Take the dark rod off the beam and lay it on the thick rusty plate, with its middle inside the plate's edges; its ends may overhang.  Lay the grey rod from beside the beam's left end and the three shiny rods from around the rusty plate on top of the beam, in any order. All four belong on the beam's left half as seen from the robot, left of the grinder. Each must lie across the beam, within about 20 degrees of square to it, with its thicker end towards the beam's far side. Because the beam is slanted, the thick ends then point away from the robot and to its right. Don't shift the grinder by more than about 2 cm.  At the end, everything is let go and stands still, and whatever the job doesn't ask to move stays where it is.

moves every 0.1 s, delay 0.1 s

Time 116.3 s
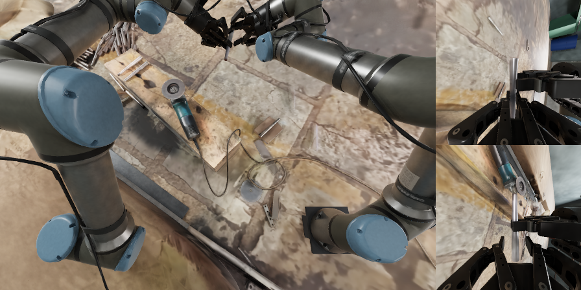C571 R512635409425565512436424511056 L512635399576564488563423488015

hold
hold
L494504502501501501490
L476516507506502505490
L450532513511505512490
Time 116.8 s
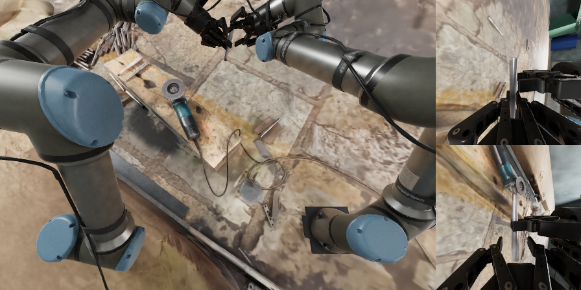C571 R512635409425565512436424511060 L511636399575565488564424487015

L423545517516507518490
L402551519518511523490
L383555516519513526490
L372553511517516529490
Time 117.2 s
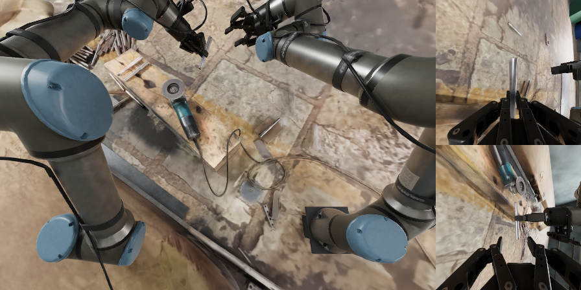C571 R512635409425565512436424511060 L482654405556582495577445467015

L367547504514517530490
L370538497509518530490
L378529491505517527490
L395520487502515524490
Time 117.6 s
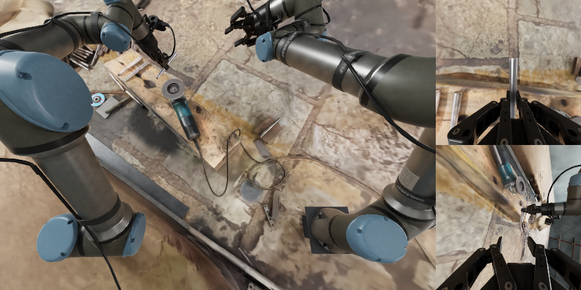C571 R512635409425565512436424511060 L429673405517599501579486441015

L419512488501511518490
L450505491500507512490
L478500496500503505490
L494498499
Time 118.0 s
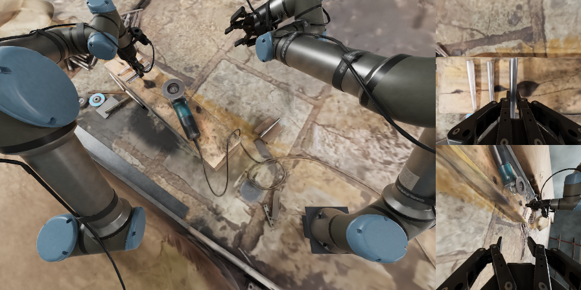C571 R512635409425565512436424511060 L407677401500600499574500432015

L499497501
L499497501
L499497501
L499498500
hold
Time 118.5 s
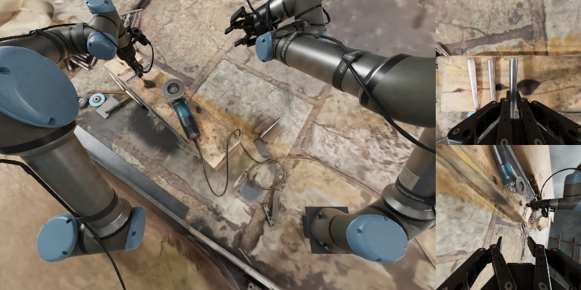C571 R512635409425565512436424511060 L407676401500600500574500432015

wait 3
L500503500
L500505500
L500507500
L500508499
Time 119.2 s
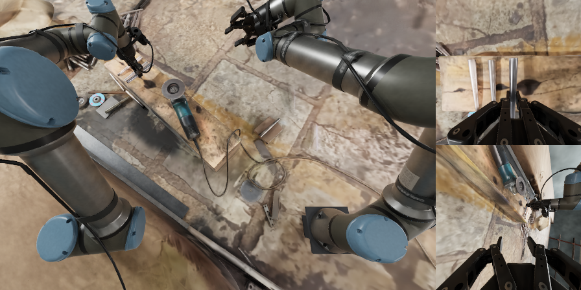C571 R512635409425565512436424511060 L407677401500600500574500432015

L500508500
L500507500
L500507500
L500507499
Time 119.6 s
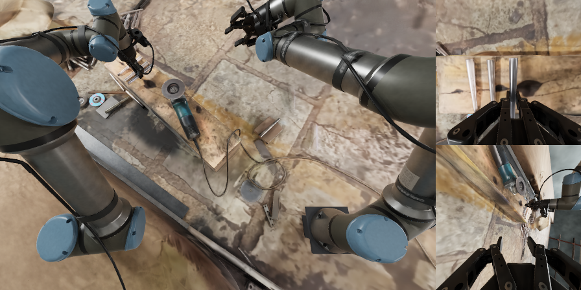C571 R512635409425565512436424511060 L407678401500600500574500432015

L500507499
L500506499
L500505500
L500505500
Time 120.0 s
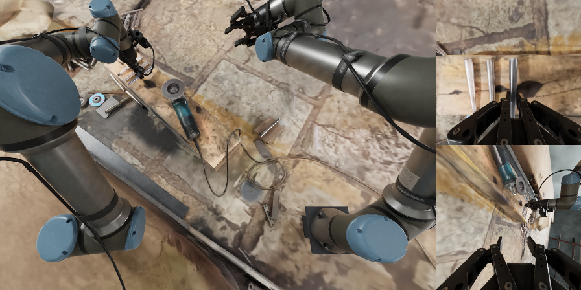C571 R512635409425565512436424511060 L407680401500600500574500432015

L500505500
L500505500
L500505499
L500506499
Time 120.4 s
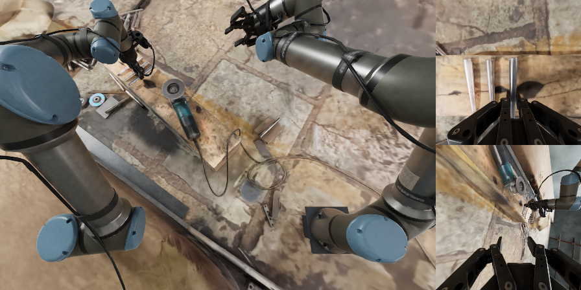C571 R512635409425565512436424511060 L407681401500600500574500432015

L500506499
L500505500
L500505499
L500505499
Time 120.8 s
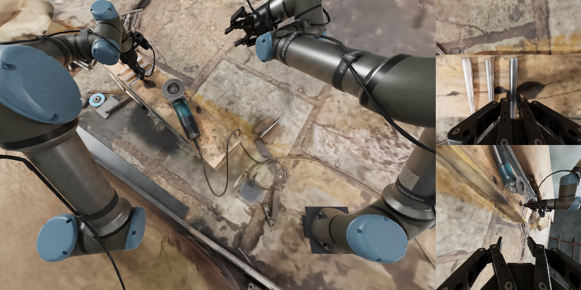C571 R512635409425565512436424511060 L407681401500600500574500432015

L500505499
L500504500
L500503500
L500502500
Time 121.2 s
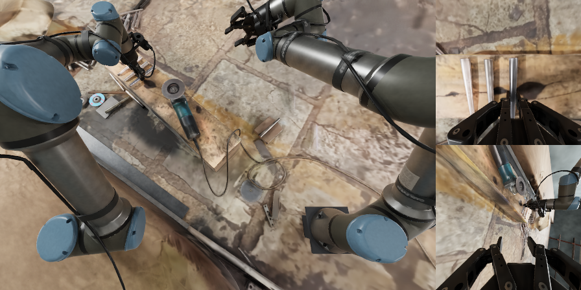C571 R512635409425565512436424511060 L407682401500600500574500432015

hold
hold
L500501500500500500523
L500500500500500500523
L500500500500500500523
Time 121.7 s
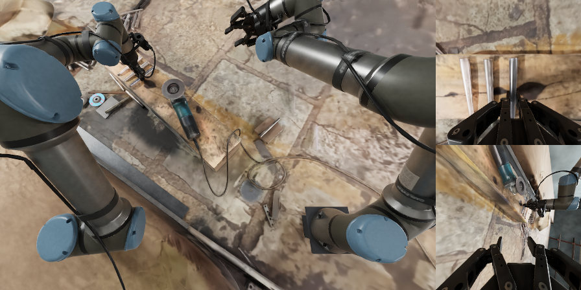C571 R512635409425565512436424511060 L407683401500600500574500432022

L500500500500500500515
L500495500
L500490500
L500486500
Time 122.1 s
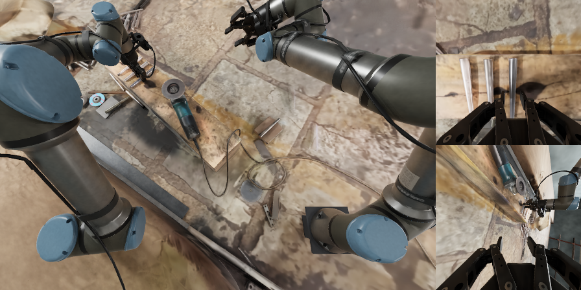C571 R512635409425565512436424510060 L407682401500600500574500432038

L500484500
L500484500
L500484500
L500489501
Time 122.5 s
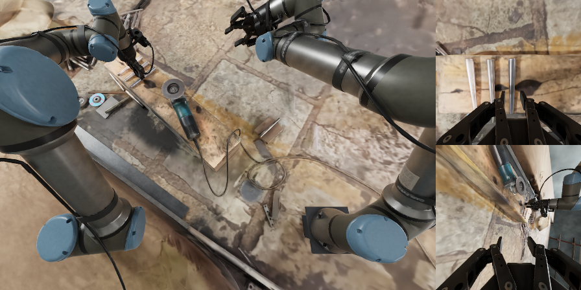C571 R512635409425565512436424510060 L407677401500600500574500432038

L500494501
L500498501
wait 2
L499499502500498500500
L493498507500494500500
L485498515499488499500
